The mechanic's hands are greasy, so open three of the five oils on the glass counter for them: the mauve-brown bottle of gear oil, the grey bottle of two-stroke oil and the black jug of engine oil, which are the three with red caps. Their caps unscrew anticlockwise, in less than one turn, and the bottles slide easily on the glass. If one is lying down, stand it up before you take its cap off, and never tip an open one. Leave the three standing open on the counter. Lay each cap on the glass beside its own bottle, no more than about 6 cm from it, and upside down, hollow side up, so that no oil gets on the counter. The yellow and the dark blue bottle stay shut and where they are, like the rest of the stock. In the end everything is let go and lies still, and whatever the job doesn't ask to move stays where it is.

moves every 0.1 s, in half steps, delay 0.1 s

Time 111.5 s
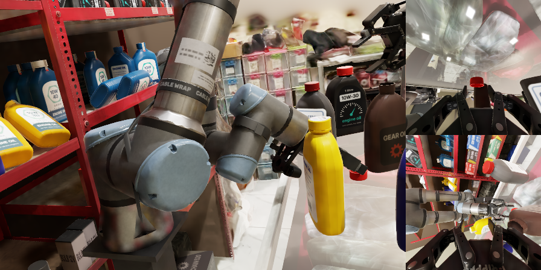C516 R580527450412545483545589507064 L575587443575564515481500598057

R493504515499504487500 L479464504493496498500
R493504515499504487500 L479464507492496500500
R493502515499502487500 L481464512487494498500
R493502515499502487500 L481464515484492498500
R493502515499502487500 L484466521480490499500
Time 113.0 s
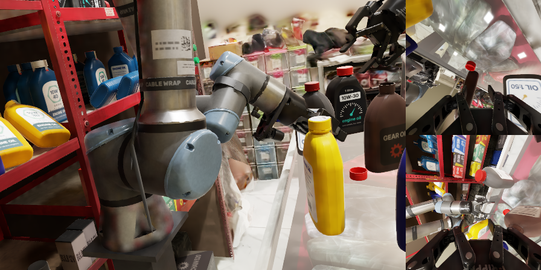C516 R578529457422561485562579502064 L568571452575566505469530590057

R493504515499504487500 L489466535472486499506
R494504514499504487500 L491466537472486499500
R494504514499504487500 L489466535472486499500
R494504514499504487500 L489466535472488499500
R494504514499504487500 L491468534472488499500
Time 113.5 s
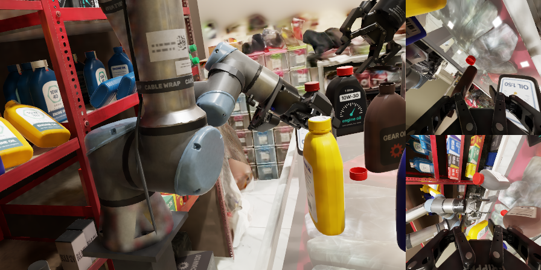C516 R577530459426566487567574500064 L566567457575566500463543582062

R493504515499504487500 L491468534472488499500
R493504515496504487500 L492466535472488499500
R493504515496502487500 L491466537472486499500
R494504514496502487500 L491466537472486499500
R493506513499502487500 L489466535472486502500
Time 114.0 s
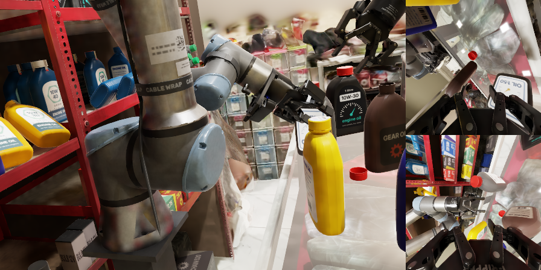C516 R576531461431571487572570497064 L564562462576565495458555572062

R494506514499504487500 L489466535472488502500
R494506514499504487500 L489466535470488503505
R494504514499504487500 L489466535470488503505
R494504514499504487500 L489466535470488503506
R493504515499504487500 L489466535472488505506
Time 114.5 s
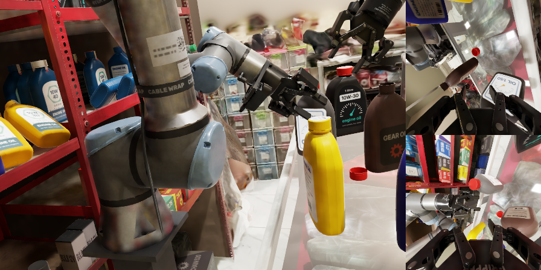C516 R575532463435575488576565495064 L563557468576565490453564560065

R493504515499504487500 L489466535472488505500
R493504515499504487500 L491466534473488504500
R494504514499504487500 L491466534473488504500
R494504514499504487500 L491466534473486504500
R494504514499504487500 L489466535472486505500
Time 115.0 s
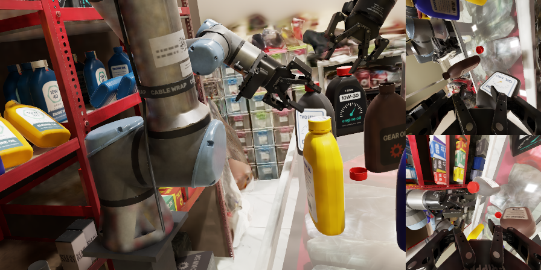C516 R574532465440579489580559493064 L561552473575564485448571547068

R494504514499504487500 L489466535472488505500
R494504514499504487500 L489466535472488505500
R494504514499504487500 L491466537470488503500
R494504514499504487500 L491466537470488503500
R494504514499504487500 L489468535472488505500
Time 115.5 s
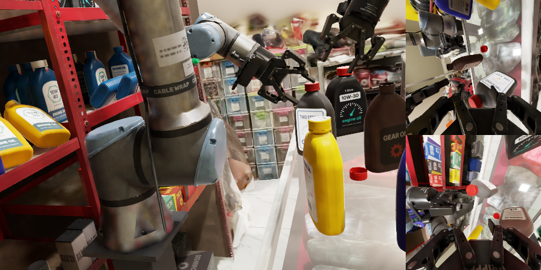C516 R573533467445583490584554491064 L559547478575564481444576532068

R493504515499504487500 L489468535472488505505
R493504515499506487500 L489468535472488505505
R493504515500506486500 L489468535470488506505
R494504514500506486500 L491468534472488508505
R494504514500504486500 L491468534472488508500
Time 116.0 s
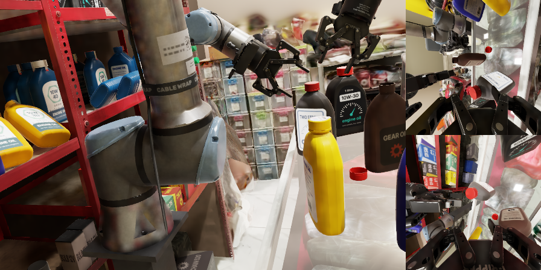C516 R572533470451587491587548488064 L558542483575562476440578517073

R494504514499504487500 L491466534472488508500
R494504514499504487500 L489466535472488508500
R494504514500504489500 L489468535473488509500
R494504514500504489500 L489468535473488509500
R494504514500504489500 L489468535471488511500
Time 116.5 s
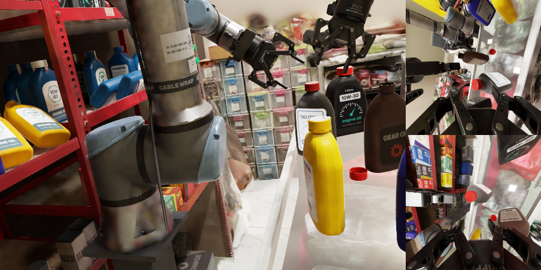C516 R571534472456590492590542486064 L556537488574561472436577501073

R494504514499504487500 L489468535471488511500
R494504514499506487500 L489468535471490511500
R494504514500506486500 L489468535473490509500
R493504515502506487500 L491470534473490509500
R493504515502504487500 L491474531473490509500
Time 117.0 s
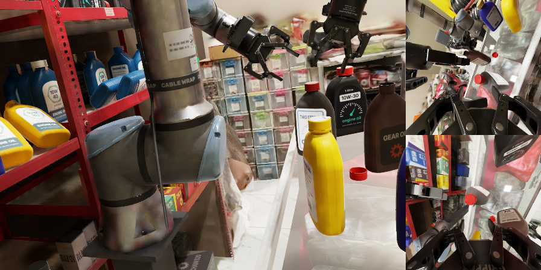C516 R570535474462592493592536484064 L555533493573560467433573486073

R491504514502504487500 L491480528471488511500
R493504513500504489500 L491488525471488511505
R494504514499504487500 L492494524471488511505
R494504514499506487500 L494504520471490511506
R494504514499506487500 L494510517471490511506
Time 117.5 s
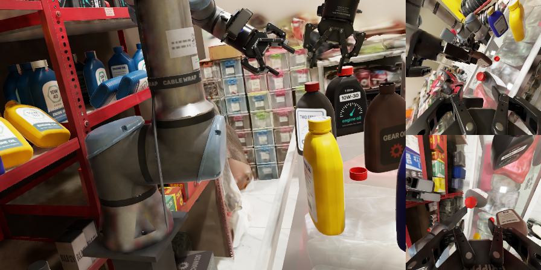C516 R569535476468595494593531481064 L553530498572559463431567472076

R494504514502506487500 L497522511473490512500
R493504515502506487500 L497532508471490513500
R493504515502506487500 L498540504471490513500
R494504514502504487500 L500542503474490513500
R494504514502504487500 L499544501474490513500
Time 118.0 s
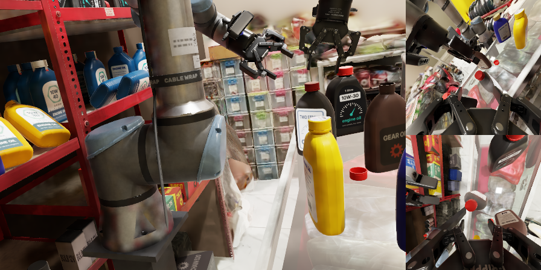C516 R569536478474596496595524478064 L553533499571557458429557459079

R494504514502504487500 L500546500474490513500
R494504514502504487500 L500548500474490516500
R494504514500506489500 L500548497474492516500
R494504514500506489500 L500550497474492516505
R494504514500506489500 L500550497474492516505
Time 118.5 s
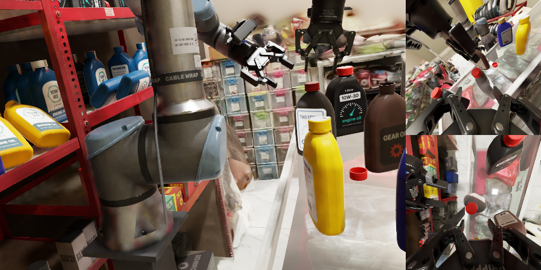C516 R568536481480598497595519476064 L552540500569556454428545448079

R494504514502506487500 L501550499473492515505
R494504514502504487500 L501548499473492515505
R494504514502504487500 L501548499473490515500
R494504514502504487500 L501546499476492515500
R494502514500504489500 L501546499476492515500
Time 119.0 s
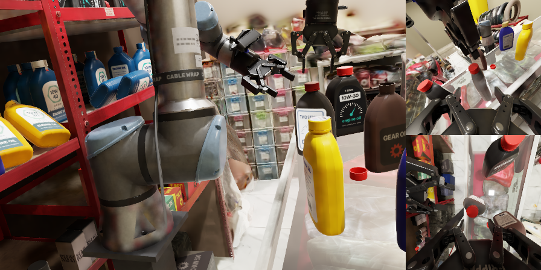C516 R567537483486599498596513473064 L552547499567555449428532439084

R494502511500504489500 L501542499477492514500
R494502511500504489500 L501538499481494512500
R496502510500504492500 L501534499483494511500
R496502510500504492500 L501532499484494509500
R497502508502504493500 L500530500486496508500
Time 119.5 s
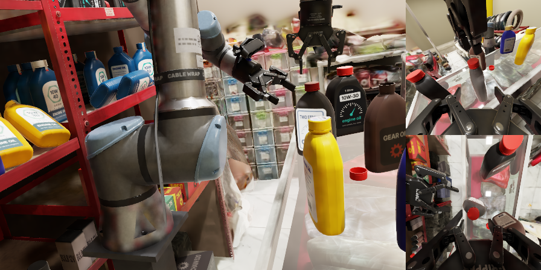C516 R566537485492600499595507471064 L552553499565553446429520433084

R496502507502502493500 L500526500486496508500
R497502506500502494500 L500524500488496508500
R497502506 L501522499488496508500
R497502506500502494500 L501520499490496507500
R497502506 L501518499491498505500
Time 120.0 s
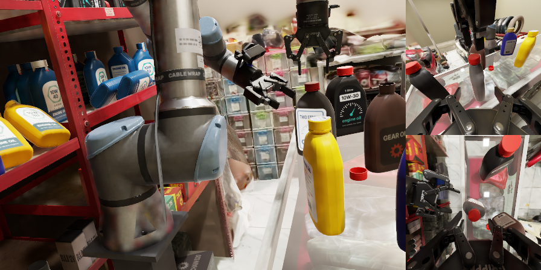C516 R566538486495600499595505470064 L552557499565552444430512430084

R498502504 L501516499491498505500
R498502504 L501516499493498504500
R497500503500500497500 L501512499493498504500
R497500503 L501510499494500503500
R499500501500502497500 L501510499496500504500
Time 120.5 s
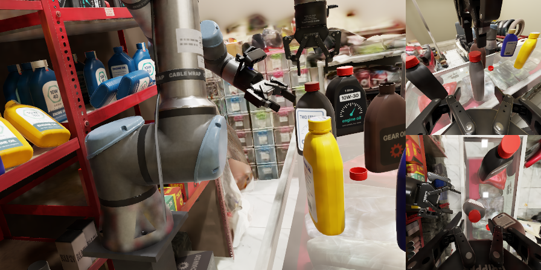C516 R565538486497600499595503469064 L552560499564551443431507428084

R499500501 L501510499496500504500
R500500503 L501510499496500504500
R500502503500500497500 L500510500496498504500
L500510500
L501508501494498503500
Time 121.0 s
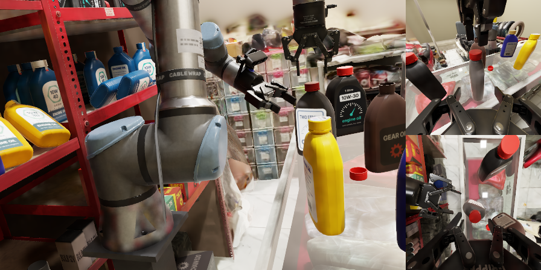C516 R565538487498600500595502468064 L552561499564551442431505428084

R499500501500500497500 L500510500
L501510499494500503500
R499500501 L501510499
R499500501500502497500 L500508500496498504500
R500500503 L500508500
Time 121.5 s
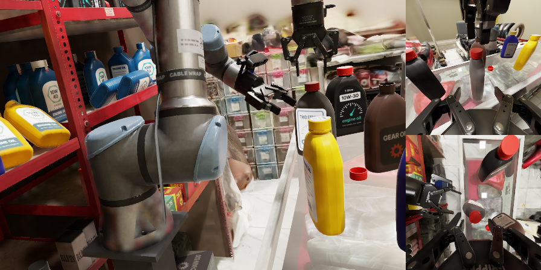C516 R565538487499600500595500468064 L552562499564550442432502427084

L500506500
L500504500
L501504499
hold
hold
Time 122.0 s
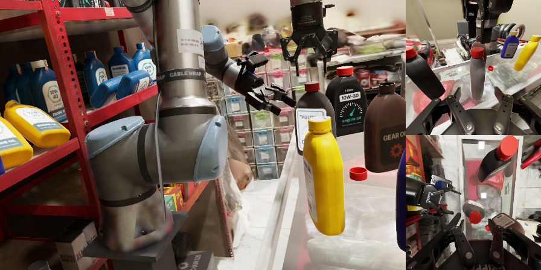C516 R565538487500600500595499468064 L552563499564550442432500426084

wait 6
R500508500 L506502492499498499500
R500516500 L513506482499494499500
R500522500 L520508475499490499500
R500522500 L522508474500490500500
R500524500500500500494 L523508475500492500487
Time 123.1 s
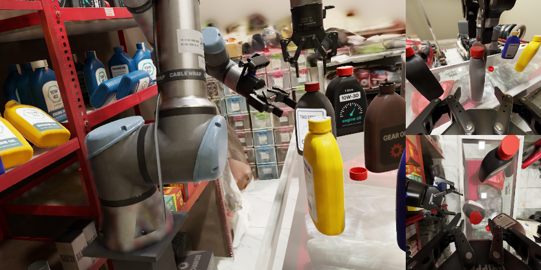C516 R565539487500600500595500468064 L554564497565550442433500425084

R500522500500500500494 L523506475500494500487
R500522500500500500494 L523506478500498500487
R500522500 L523506478
R500520500 L522506482
R500518500 L520504484
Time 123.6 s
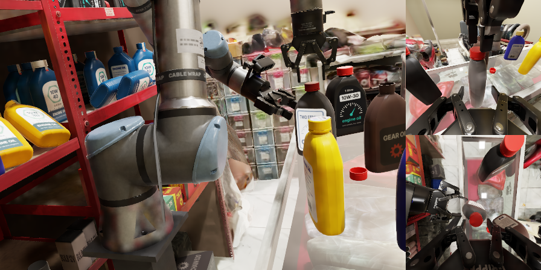C516 R565542488500600500595500468059 L557565494566550444435500424071

R500516500 L519504485
R500516500 L517504486
R500514500 L516504488
R500514500 L514504489
R500512500 L512502489
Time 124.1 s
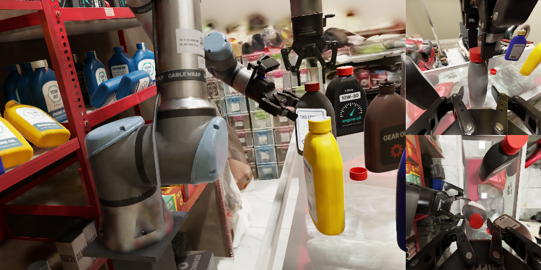C516 R565545488500600500595500468059 L560566491566550444435500424071

R500510500 L510502490
R500510500 L510502490
R500510500 L509502492
R501508499 L509502495
R501508499 L509502495
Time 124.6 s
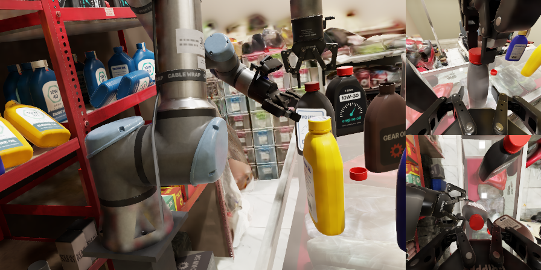C516 R565546488500600500595500468059 L561567490566550444435500424071

R501508499 L507502496
R500508500 L506502494
R500506500 L506502494
R500504500500500500466 L504502496
R500504500500500500466 L503500497
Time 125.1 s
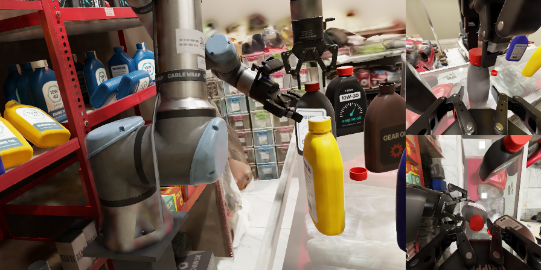C516 R565547488500600500595500468059 L562567489566550444435500424071

R501502499500500500466
hold
R501502499500500500481
R501500499500500500485
R501498499500500500485 L500500500500498500462
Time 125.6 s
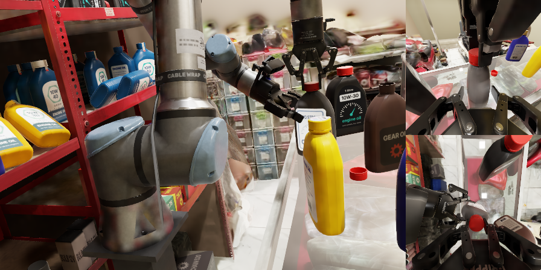C516 R565547488500600500595500468039 L563567489566550444435500424071

R500496500500500500485 L500500500500498500462
R500494500 L500500500500498500462
R500492500
R500492500 L500498500500500500477
R499490499 L500498503501500499484
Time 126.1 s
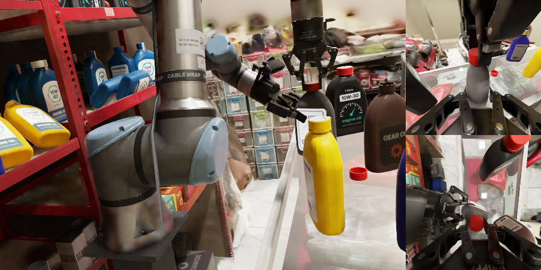C516 R565547488500600500595500468039 L563567489566550444436500423050

R499492499 L500498503501500499484
R499492499 L500498503500500500484
R500492500
R500492500
R500492500
R500492500
R497492500
R497492500
R497492500
R497494500
R500494500
R500494500
R500494500
R499494501
R497494500
R499494499500478500490
R499494499500454500490
R499494499500422500490
R499494499500396500490
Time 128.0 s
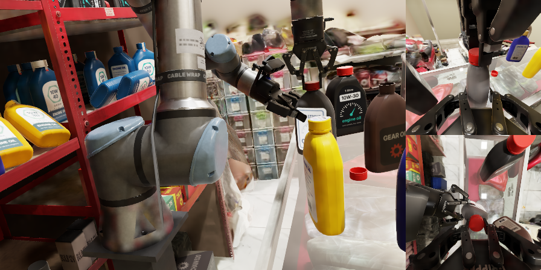C516 R565546488500600500597500475039 L563567489567550444436500423049

R497496500500378500490
R497496500500366500490
R497496500500370500490
R497496500500378500490
R497496500500394500490
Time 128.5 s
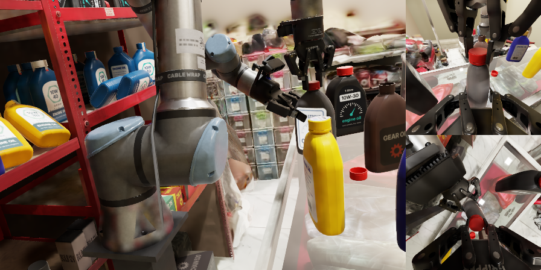C516 R565546488500600500593500536039 L563567489567550444436500423049

R497496500500408500490
R497496500500418500490
R497494500500424500490
R497494500500428500490
R497492500500428500490
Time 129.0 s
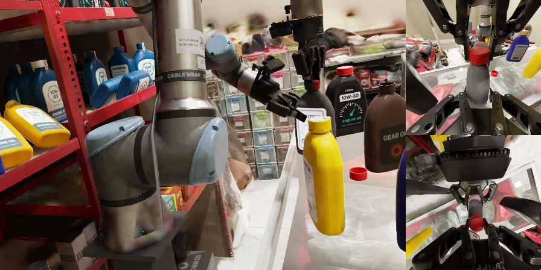C516 R565546488501600500566500575039 L563567489566550444436500423049

R497492500500430500490
R497490500500430500490
R497488500500430500490
R497484500500430500490
R497480500500446500490
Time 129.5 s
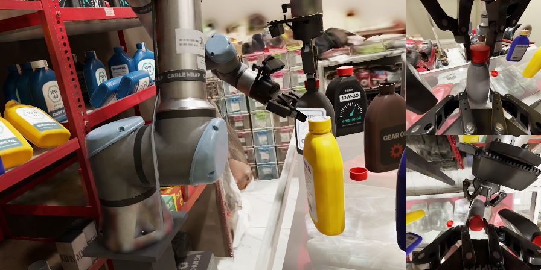C516 R565545488501600500534500594039 L563567489566550444436500423049

R497476500500464500490
R497470500500480503490
R499466499500490503490
R499472499
R500480500
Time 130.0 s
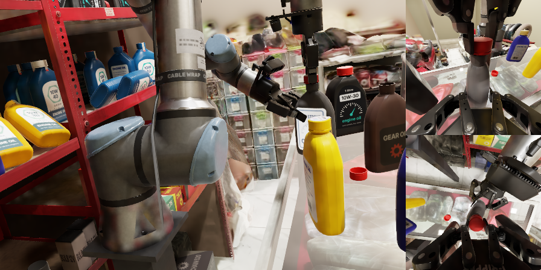C516 R565541487500600500516500599039 L563567489567550444436500423049

R501486501
R501492501
R501496501
hold
hold
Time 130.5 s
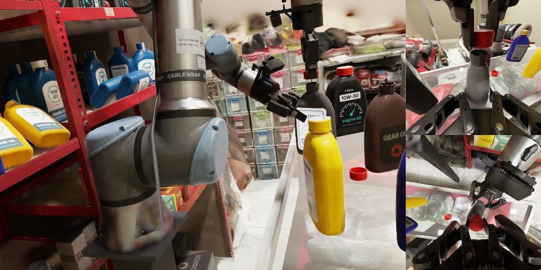C516 R565539488499600500515500599039 L563567489567550444436500423049

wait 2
R500494500504496502490 L499504499
R500488500508490506490 L499508499
R499484501514482512490 L499508499500500500535
R497482500519476517490 L500508500500500500535
R497484500525468523490 L500506500500500500535
R497484500530464526490 L500506500500500500535
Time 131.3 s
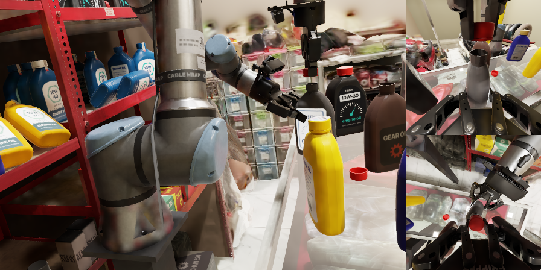C516 R564537488495600505509495600039 L563567489567550444436500423055

R497486500535460528490 L500492500500500500525
R499488501536460529490 L500480500500500500509
R499488501537460528490 L500470500
R499488501540460528490 L500460500
R500488500543460525490 L499454501
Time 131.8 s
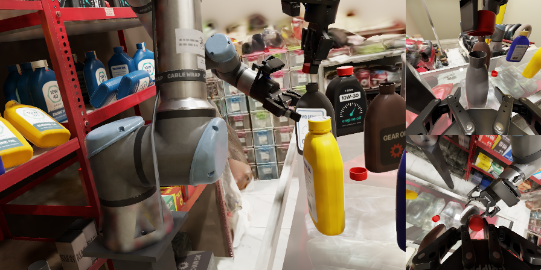C516 R564535488478596519491478597039 L563566489567550444436500423085

R499488499545460524490 L499452501
R499486499546462522490 L499452501
R499486499546462522490 L499452501
R499486499548464521490 L500452503
R499486499549464520490 L500452503
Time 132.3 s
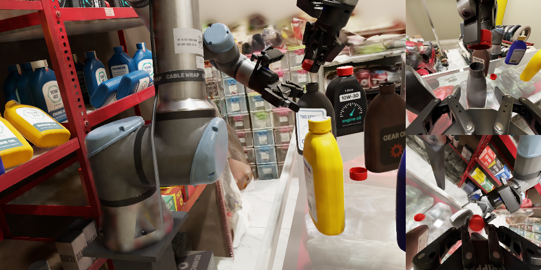C516 R564533489460585534476454586039 L563559489567550444436500423085

R500486500550466518490 L500452503500500497500
R500486500552468517490 L499452501
R500486500553470516490 L499452501
R500488500553470516490 L499450501497500497500
R499490499555472514490 L500450503497500497494
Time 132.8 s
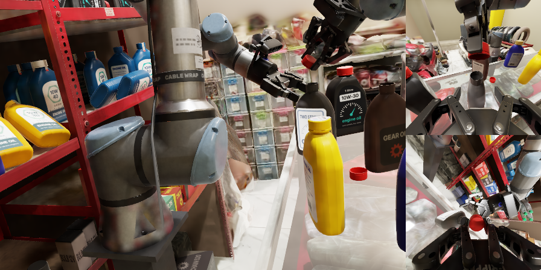C516 R563530489445569547468431565039 L563552489567549444436500423085

R500490497556474513490 L500450503497500497494
R500490497558474514490 L501452501497500497492
R500490497558476514490 L501452501
R500492497544482511490 L503452500497500497493
R500496497530488505490 L504452499499500496493
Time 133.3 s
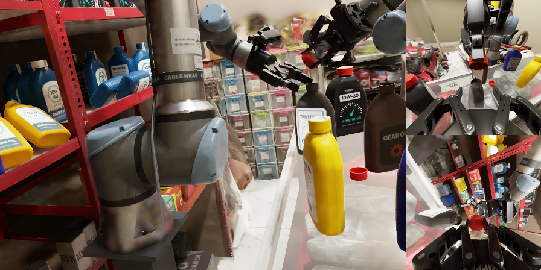C516 R563528489434549556467413537039 L563545489567547443436500423078

R501500499517494503490 L506454497499500496495
R501502499508496500490 L506458497499500496495
R501504499 L504462496
R501504499 L504464496
R500504500 L504468496499500499500
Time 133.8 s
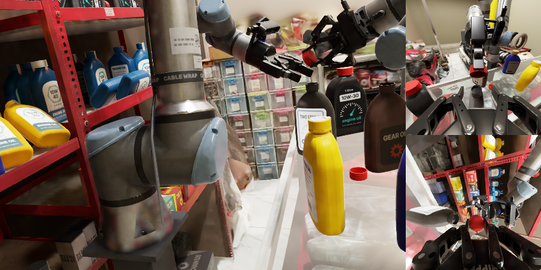C516 R563527489430542558468409527039 L563539488568545443436500423072

R500504500 L504470496
L504476499
L504478499499500499500
L504480499
L503480497
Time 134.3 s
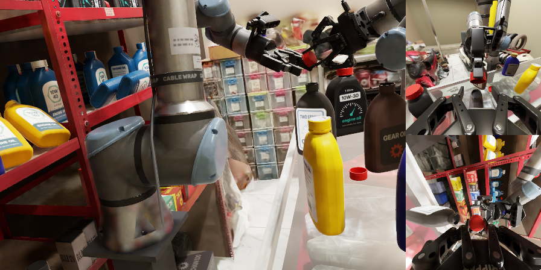C516 R563528489430542558467409526039 L564535488569544442436500423072

L503482497
L503482497499500499500
L503484497
L504486499
L504486499
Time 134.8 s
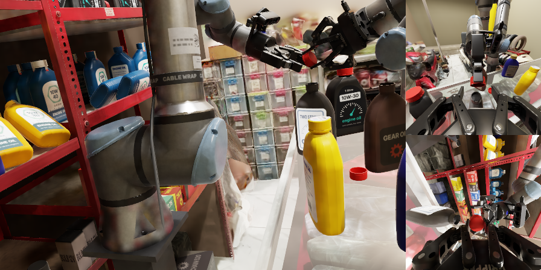C516 R563528489430542558467409527039 L564533487569544442436500423072

L503488500
L501488499
L501488499
L501490499500500497500
L501490499
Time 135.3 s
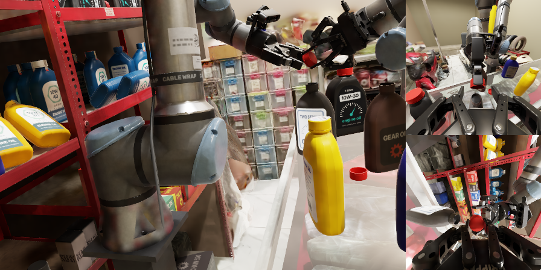C516 R563528489430542558467409527039 L565531487569543442436500423072

L503490500
L503490500
L503490500
L501488499
L501490499
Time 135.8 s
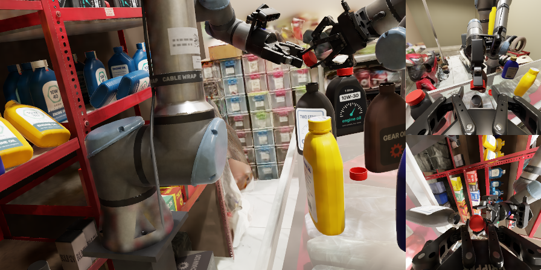C516 R563528489430542558467409527039 L565530487569542442436500423072

L501492499500500500460
L501494499500500500460
L501494499500500500460
L500496500
L501496501500500500468
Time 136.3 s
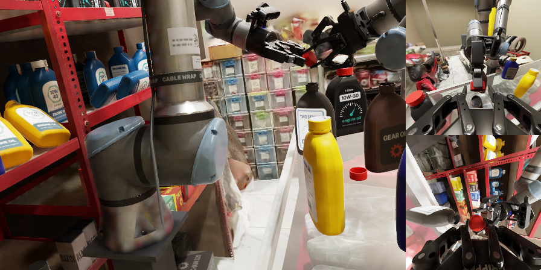C516 R563528489430542558467409527039 L565529487569542442436500424049

L501498501500500500483
L501498501500500500486
L501498501500500500486
L501498501500500500486
hold
R499502499499500501525
R499502499499500501525
